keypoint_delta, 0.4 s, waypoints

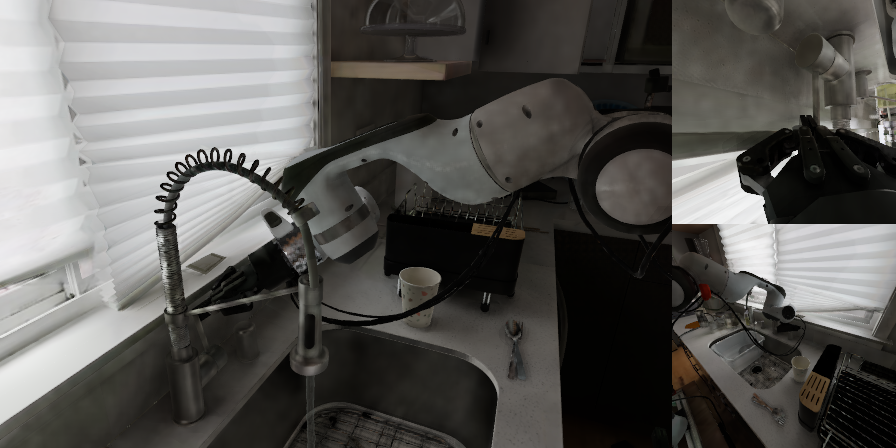R -225 410 650, -83 46 -33, 37 0 -93, 0. Camera 557, 0 36 93, 100 0 0

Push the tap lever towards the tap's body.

R497501489503502498499502506
